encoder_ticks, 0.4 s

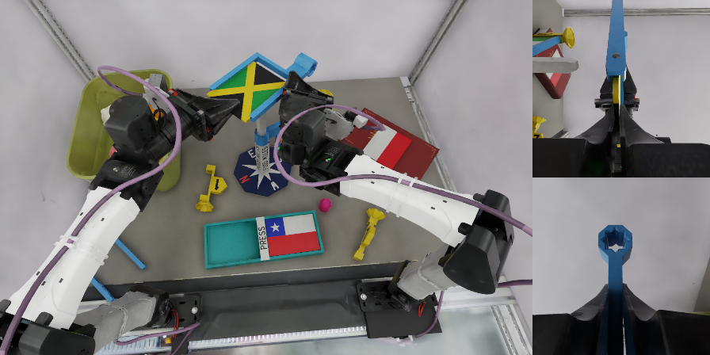R joints 48 93 78 10 66 98, 420 -60 372, 95 -32 -6, -3 8 -100, 14. L joints -19 72 64 4 25 -86, 352 77 385, 72 -69 -7, 3 -7 100, 4. Camera -33 32 816, 45 -3 -89, -7 -100 -1
2594,3106,2932,2165,2802,3165,14,1829,2868,2773,2097,2330,1069,4

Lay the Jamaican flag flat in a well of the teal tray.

2590,3105,2925,2168,2805,3159,0,1904,2737,2702,2027,2410,1074,0
